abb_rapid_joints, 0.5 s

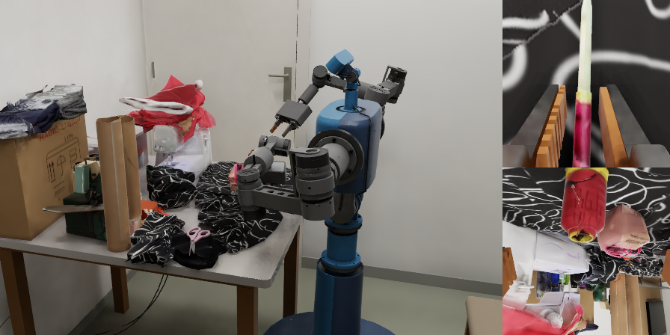R joints 14 -7 -103 -49 -73 -54, 385 -435 165, 40 66 -64, -85 52 0, 68. L joints 8 111 -62 -77 51 -8, 328 -173 23, 13 -60 -79, -98 -22 0, 15. Camera -337 1655 812, 35 -87 -34, -93 -38 0
T_ROB_R: MoveAbsJ [13.9,-7.0,-102.7,-49.1,-72.7,-54.1], vmax, fine, tool0;
T_ROB_R: g_MoveTo 68.0;
T_ROB_L: MoveAbsJ [8.5,111.4,-62.3,-76.7,51.4,-8.4], vmax, fine, tool0;
T_ROB_L: g_MoveTo 14.7;

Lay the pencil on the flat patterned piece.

T_ROB_L: MoveAbsJ [4.3,110.6,-64.1,-80.2,51.9,-9.3], vmax, fine, tool0;
T_ROB_L: g_MoveTo 20.3;
